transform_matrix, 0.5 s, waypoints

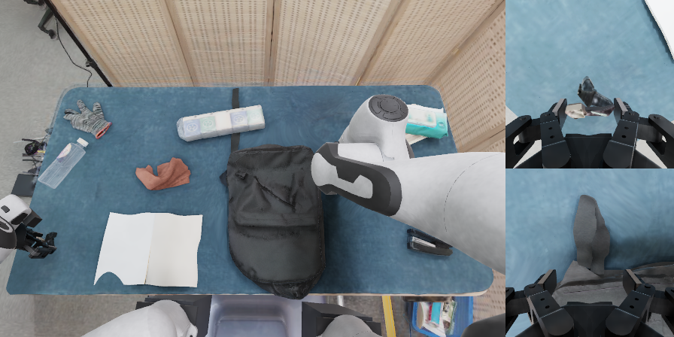R 452 -209 108, 0 0 -100, -100 8 0, 78. L 196 612 70, -4 0 -100, -53 -85 3, 54. Camera 157 8 853, 36 4 -93, 7 -100 -1
right matrix: -0.081 -0.997 -0.003 0.452 -0.997 0.081 -0.002 -0.209 0.002 0.003 -1.000 0.108; gripper: 0.078
left matrix: 0.847 -0.531 -0.041 0.196 -0.531 -0.847 -0.005 0.612 -0.033 0.026 -0.999 0.070; gripper: 0.054

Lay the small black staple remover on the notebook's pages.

right matrix: -0.080 -0.997 -0.003 0.452 -0.997 0.080 -0.002 -0.209 0.002 0.002 -1.000 0.108
left matrix: 0.848 -0.530 0.003 0.235 -0.530 -0.848 0.003 0.434 0.001 -0.004 -1.000 0.079; gripper: 0.014
